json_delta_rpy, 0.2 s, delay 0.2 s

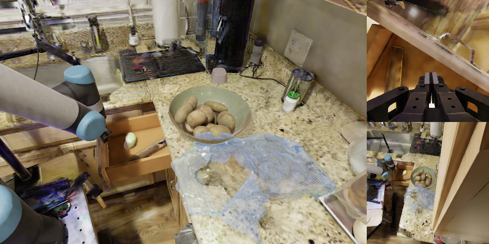R 267 277 -22, 0 0 -100, -33 94 0, 1. Camera 259 -353 606, 36 62 -70, 86 -50 0

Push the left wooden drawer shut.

{"arm": {"position": {"x": -2.8, "y": -1.3, "z": 0.0}, "rotation": {"roll": 0.0, "pitch": 0.0, "yaw": -1.2}, "grip": 0.00}}
